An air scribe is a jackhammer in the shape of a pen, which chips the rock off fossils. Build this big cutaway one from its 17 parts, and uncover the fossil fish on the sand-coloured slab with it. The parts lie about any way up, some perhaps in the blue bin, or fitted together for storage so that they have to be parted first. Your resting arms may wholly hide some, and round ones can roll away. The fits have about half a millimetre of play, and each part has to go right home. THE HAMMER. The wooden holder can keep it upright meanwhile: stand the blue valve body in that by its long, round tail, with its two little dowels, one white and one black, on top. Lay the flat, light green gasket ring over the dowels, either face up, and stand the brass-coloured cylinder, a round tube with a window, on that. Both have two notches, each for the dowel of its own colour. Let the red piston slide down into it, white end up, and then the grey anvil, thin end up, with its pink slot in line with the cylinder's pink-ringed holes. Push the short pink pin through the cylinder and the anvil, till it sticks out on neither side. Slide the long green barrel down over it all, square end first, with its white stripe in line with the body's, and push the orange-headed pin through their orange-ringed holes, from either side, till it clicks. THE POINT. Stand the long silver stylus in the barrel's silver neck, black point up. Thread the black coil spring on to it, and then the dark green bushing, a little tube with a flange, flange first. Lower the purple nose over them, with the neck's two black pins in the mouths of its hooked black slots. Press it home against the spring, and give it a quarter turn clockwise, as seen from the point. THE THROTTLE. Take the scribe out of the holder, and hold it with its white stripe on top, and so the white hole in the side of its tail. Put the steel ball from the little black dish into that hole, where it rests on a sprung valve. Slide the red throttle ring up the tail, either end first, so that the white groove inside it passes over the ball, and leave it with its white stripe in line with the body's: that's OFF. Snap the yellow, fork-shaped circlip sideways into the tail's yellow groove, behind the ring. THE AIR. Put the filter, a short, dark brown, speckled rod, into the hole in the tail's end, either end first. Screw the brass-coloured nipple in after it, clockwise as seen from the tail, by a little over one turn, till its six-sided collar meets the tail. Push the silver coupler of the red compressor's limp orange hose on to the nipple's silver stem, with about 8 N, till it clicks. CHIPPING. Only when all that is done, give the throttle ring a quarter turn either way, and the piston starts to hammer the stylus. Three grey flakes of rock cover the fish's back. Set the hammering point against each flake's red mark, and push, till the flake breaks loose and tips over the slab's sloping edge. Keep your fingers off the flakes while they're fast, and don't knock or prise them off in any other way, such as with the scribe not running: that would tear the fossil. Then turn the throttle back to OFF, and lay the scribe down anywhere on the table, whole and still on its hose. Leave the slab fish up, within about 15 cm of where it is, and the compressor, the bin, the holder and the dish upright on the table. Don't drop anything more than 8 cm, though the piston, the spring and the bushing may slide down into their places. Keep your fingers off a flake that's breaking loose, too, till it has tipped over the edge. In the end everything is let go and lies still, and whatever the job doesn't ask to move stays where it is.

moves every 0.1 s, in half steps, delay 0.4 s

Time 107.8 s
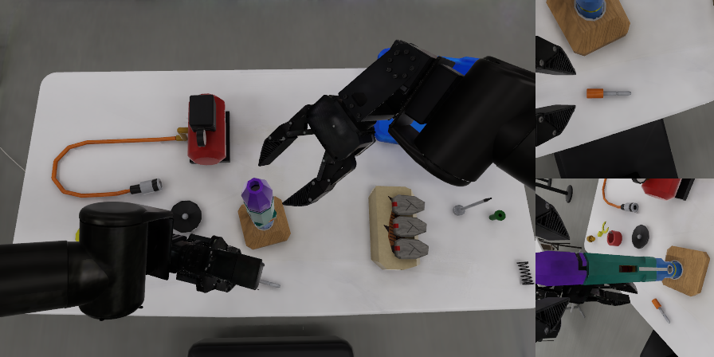C575 R498638283439570464551500414065e589577239 L479693253530595491475499403034e400580234

R498510500 L508514493500498504500
R498510500 L508514493
R498510498500500500500 L510510493500500504500
R500508498 L504506496
L504502498
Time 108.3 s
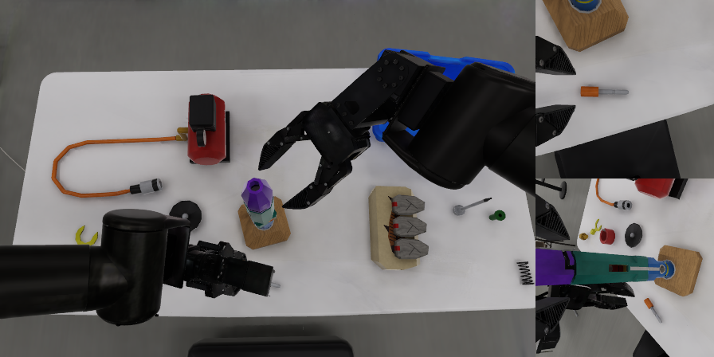C575 R498642283441572464552500415065e588577239 L481697252527596493477500403034e403583236

hold
hold
hold
hold
hold
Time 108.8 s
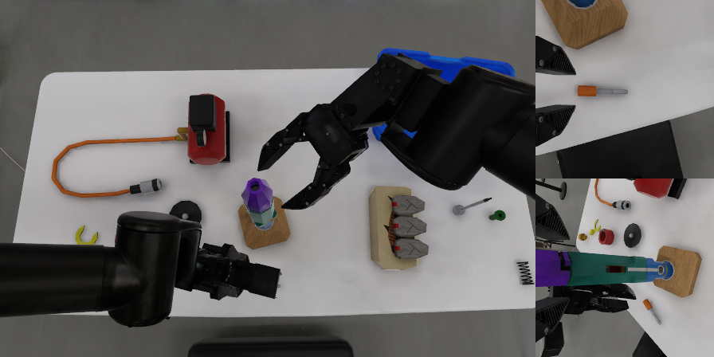C575 R498643283441572464552500415065e588577240 L482698251525597494478499403034e406584238

hold
R494506496 L504512498
R487514493 L508524497
R483524487498498498500 L510532495500502498500
R481526487 L510534495
R483524491 L506532496500504500500
R490516495 L506522496
R491512493 L502516498
R492512495 L502514498
R492512495 L502514500
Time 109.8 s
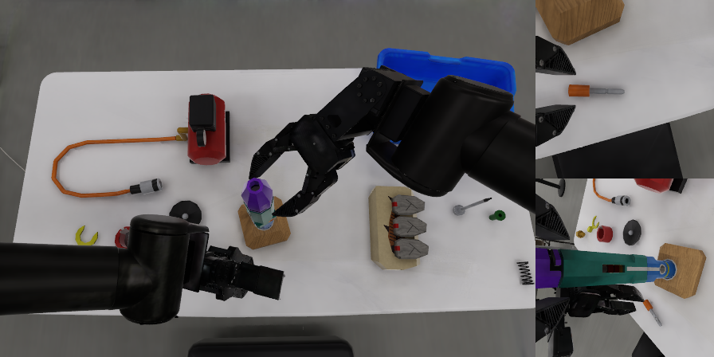C575 R494648281442572464553500415065e586579241 L485705250526596494476500403034e408588239

R492512495 L504516498
R494510494 L502514498
R496508494 L502512498
R496506496 L502510500
R498504498498500500470 L500506500500502500473
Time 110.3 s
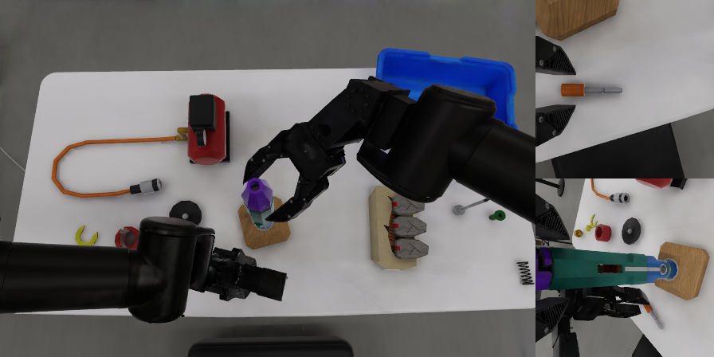C575 R491651279442572464553500415065e585580241 L486709250526596493476500403034e410591239

R500502500498500500470 L498502500500502500473
R502500502500500500477 L498502500500500500481
R500498500500500500490 L498500500500500500493
R500498500500500500490 L500500500500500500493
R500498500500500500490 L500500500500500500493
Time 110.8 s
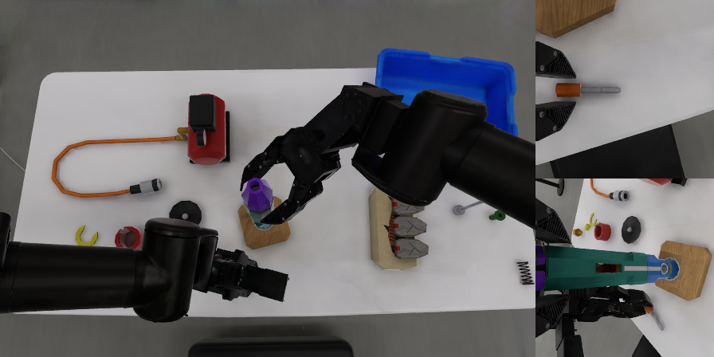C575 R490653279442572463553499415052e584581241 L486711250526596493475500403021e411592240

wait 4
L500494500
L500488500
L492460503500502498490
L488436503502504496490
L475420510503512490490
L460414507505518486490
L445410524507520486490
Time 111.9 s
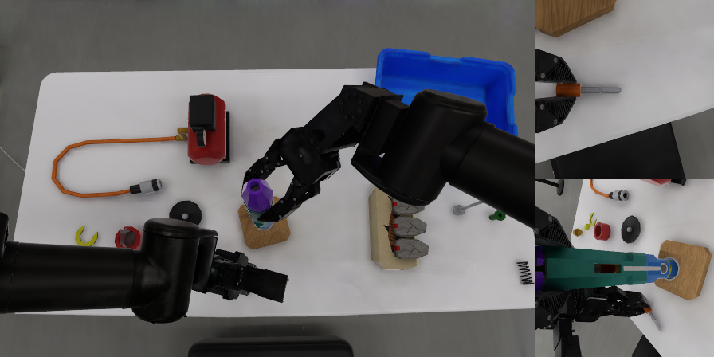C575 R490653278442572463553499415046e584581241 L486709249526596492475499403015e409590239

L444406530507524484490
L442410558513524485490
L441418574515524487490
L450434593517524489490
L459450607517522491490
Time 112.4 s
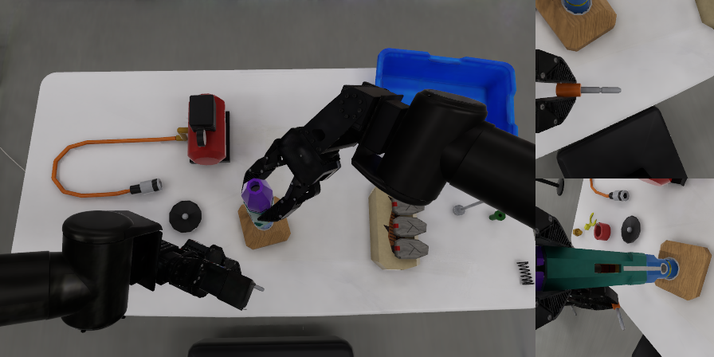C575 R490653278442572463553499415046e584581241 L477688251535593490461505408015e395578230

L477468614521522491490
L490484615523522488490
L507502608527522484490
L521514607531520482490
L538526586531520478490
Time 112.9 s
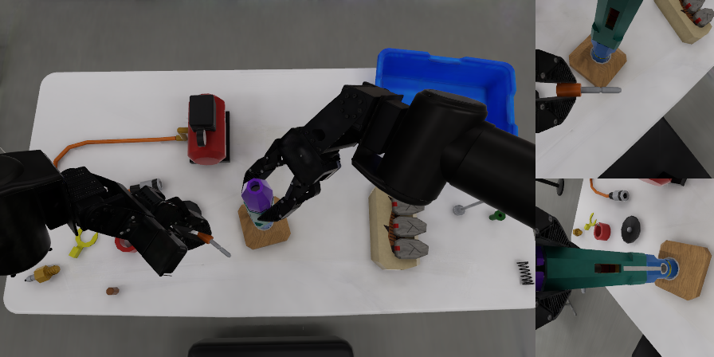C575 R490653279442572463553499415046e584581241 L466671272544589493442523422015e387573223

L549530573532518472490
L555536546532516472490
L558536530530514472490
L545522507517510481490
L524512496507502491490
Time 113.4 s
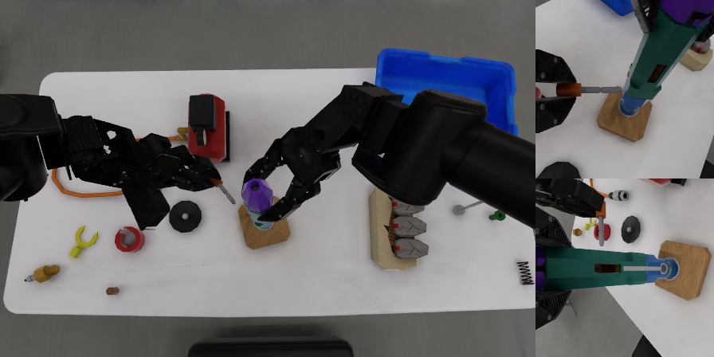C575 R490653279442572463553499415046e584581241 L471672298560580507435553446015e397582233

L512500497
L504500496
hold
hold
hold
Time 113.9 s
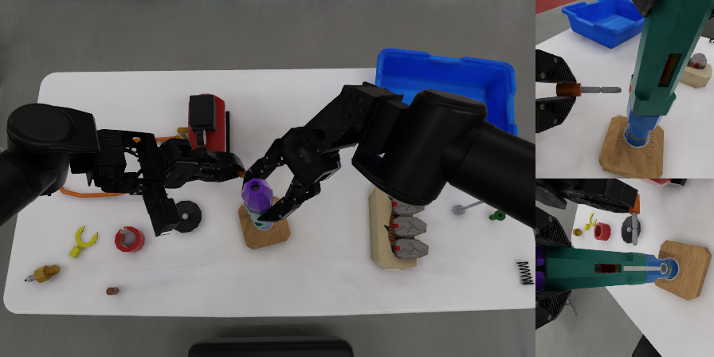C575 R490653279442572463553499415046e584581241 L482678302573567515442572463015e404591236

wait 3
L502498498
L504496496500502500490
L506496494
L506494494
L506494494
L504496494
L506498494
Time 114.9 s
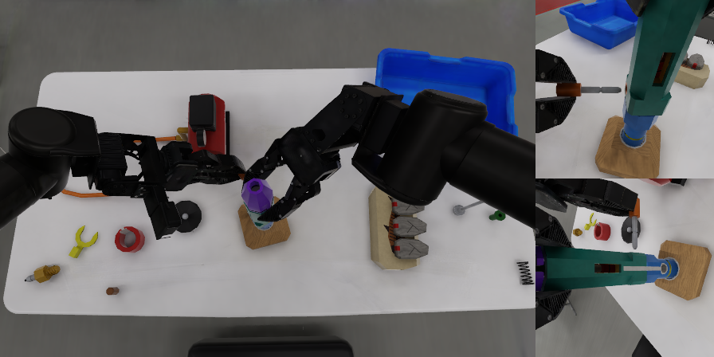C575 R490653279442572463553499415046e584581241 L482677301574566515442573463015e403591235

L506498494
L505498492
L507498487
L509498485
L509498487
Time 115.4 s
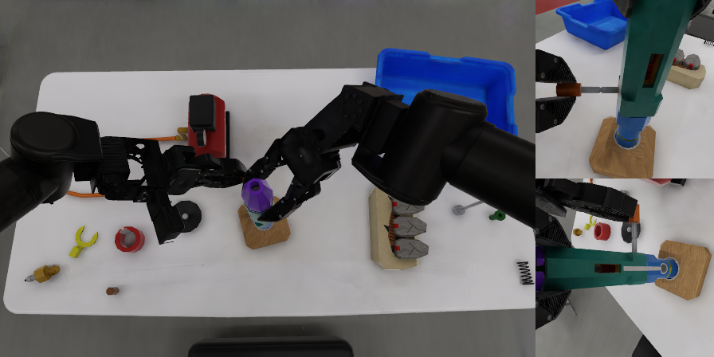C575 R490653278442572463553499415046e584581241 L484677300574566515442573463015e402591235

L505498492
L503498492
L504498494
hold
hold
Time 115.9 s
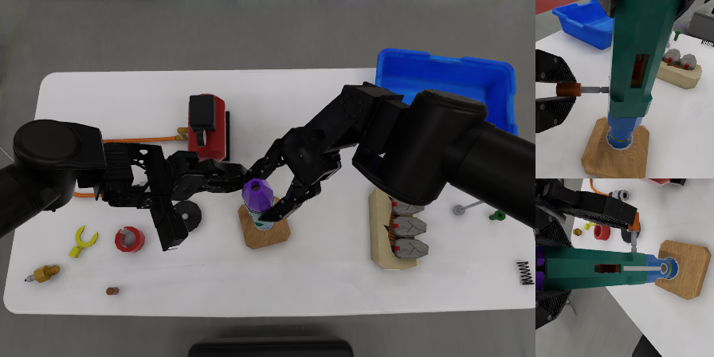C575 R490653278442572463553499415046e584581241 L485677297574566514442573463015e400590234

hold
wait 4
L500500500500500500514
L500500500498500500508
L500500500498500500506
hold
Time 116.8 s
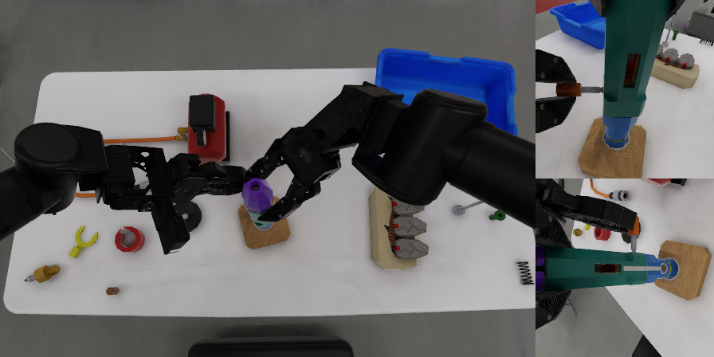C575 R490653279442572463553499415046e584581241 L486677296573566514442572463015e399589233

hold
hold
L495500508
L489500519
L484502527
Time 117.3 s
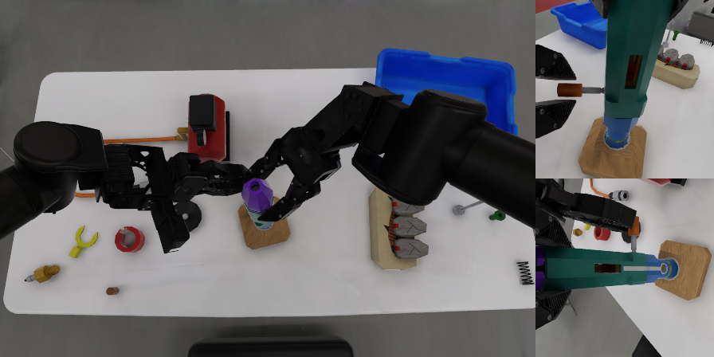C575 R490653279442572463553499415046e584581241 L486677296573566514442572463022e400590234

L484504527
L491504519500500500489
L501504508500500500489
L504504502500500500480
L502502500500500500485
L500502500500500500493
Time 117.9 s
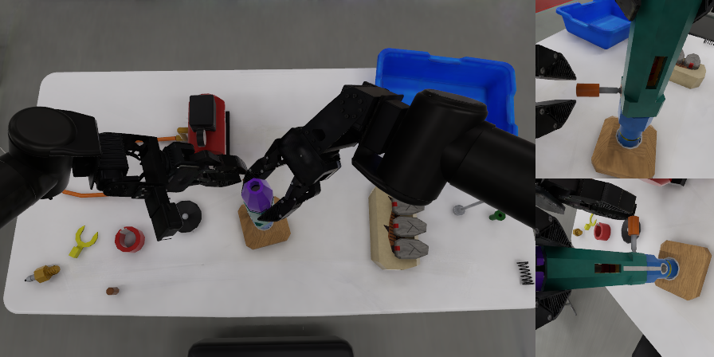C575 R490653279442572463553499415046e584581241 L483677301573567514441572463021e403590235

L500500500
hold
hold
L502502498
L504502496
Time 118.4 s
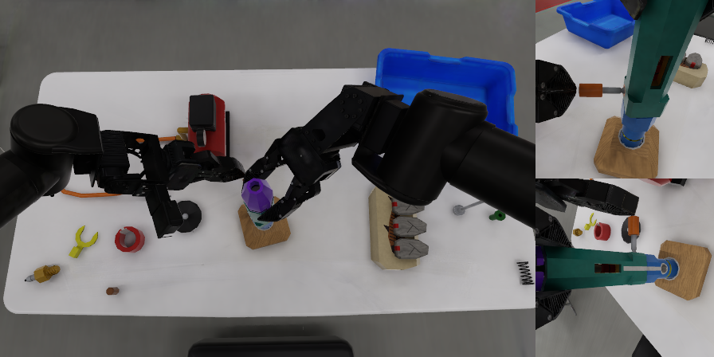C575 R490653279442572463553499415046e584581241 L483677301573567513441572463000e404591236

L505500492
L503500490
L505498490
L507498487
L509498485
L509498485
L509498485
L507498484
